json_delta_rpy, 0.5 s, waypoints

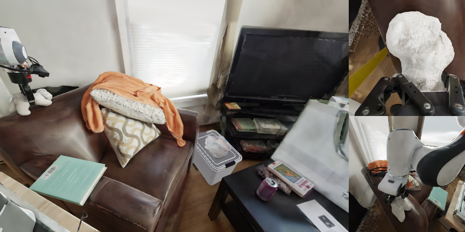R 381 535 383, -2 12 -99, -29 -95 -10, 64. Camera 36 -416 752, 80 30 -52, 38 -92 5

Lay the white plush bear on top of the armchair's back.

{"arm": {"position": {"x": -0.1, "y": -2.9, "z": -0.9}, "rotation": {"roll": -0.1, "pitch": -0.1, "yaw": -0.1}, "grip": 1.00}}
